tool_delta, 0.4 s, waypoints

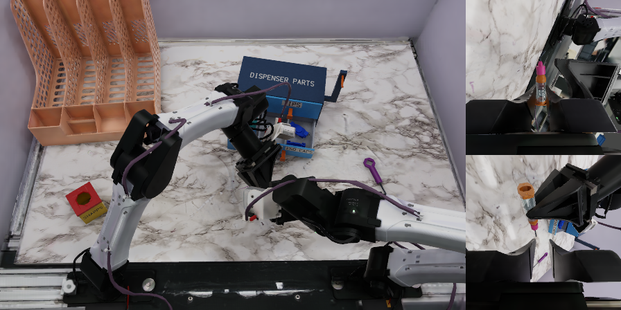R 139 786 361, -35 70 62, -2 -67 75, 32. L 80 811 372, 60 54 -58, 42 -84 -35, 21. Camera 917, 1 87 50, 100 -1 0

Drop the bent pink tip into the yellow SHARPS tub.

R506492495481499500501 L502506500494500504480
